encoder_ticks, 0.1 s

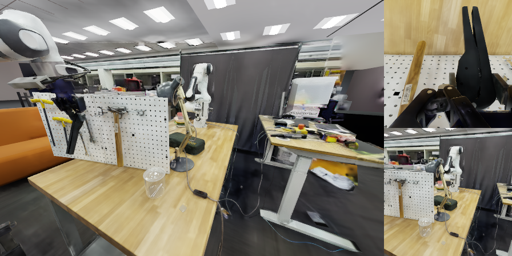R joints 22 -4 10 -136 -8 143 20, 459 271 316, 19 1 -98, -28 96 -4, 49. Camera 244 -422 451, 83 46 -30, 49 -87 2
2295,2003,2166,497,1956,3672,2280,49

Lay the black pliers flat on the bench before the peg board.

2295,2001,2165,502,1964,3660,2267,9
